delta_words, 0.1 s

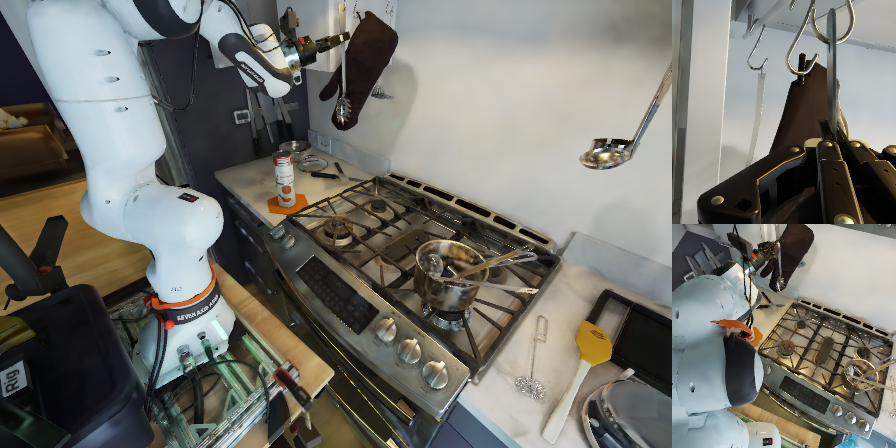R 30 24 1036, 91 -25 33, 32 -8 -94, 3. Camera 630, -1 59 81, 100 1 0

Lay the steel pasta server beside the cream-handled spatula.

R left 6 up 1 near 2 tipaway 1 ccw 9 tipleft 5 close 3
